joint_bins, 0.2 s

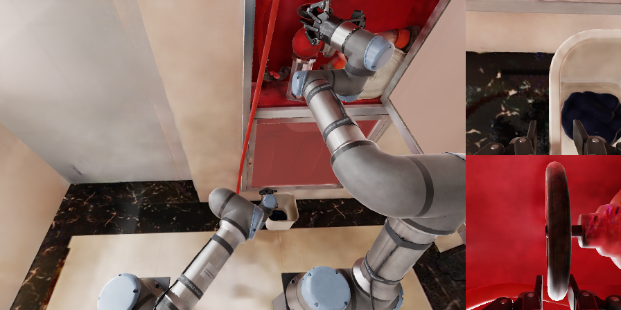R joints -89 -106 -80 6 116 89, 751 -301 1254, 89 45 -1, 0 0 -100, 27. L joints -128 -184 -61 -9 98 -37, 547 -248 180, 31 -5 -95, 1 -100 6, 40. Camera -87 -44 1570, 62 0 -79, -3 -100 -2

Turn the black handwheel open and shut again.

128 128 128 128 128 128 80 128 128 128 128 128 128 116
